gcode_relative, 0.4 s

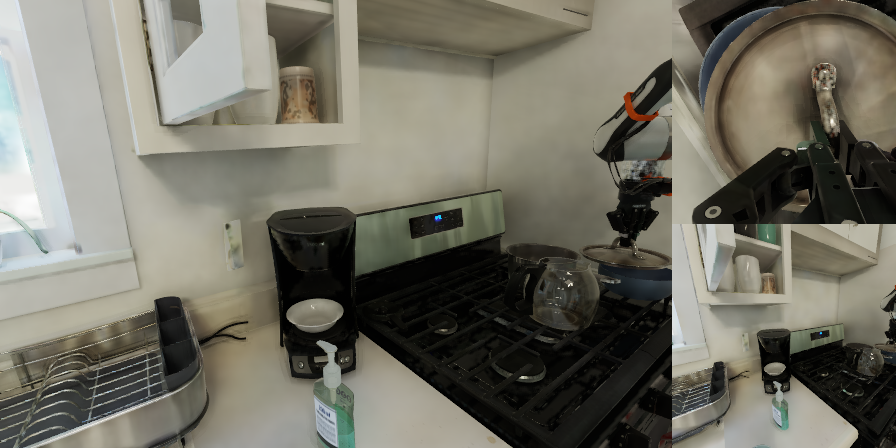R 388 -419 185, 1 0 -100, 40 92 0, 13. Camera 60 682 465, 84 -49 -23, -51 -86 -4

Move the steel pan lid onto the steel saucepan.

G91 G1 X0.1 Y0.1 Z-1.0 A-0.2 B-0.1 C-0.2 S0.5
